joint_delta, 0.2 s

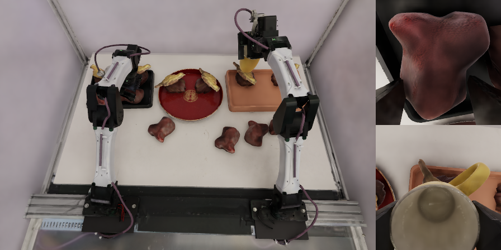R joints 8 130 132 -43 1 0, 590 -221 207, 75 10 -65, 13 -99 0, 80. L joints -5 142 128 -67 -21 -84, 503 288 37, 11 33 -94, 99 -16 5, 73. Camera -179 12 939, 50 2 -87, 3 -100 -1

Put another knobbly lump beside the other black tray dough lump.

R500500500500500500459 L501505489516503511460
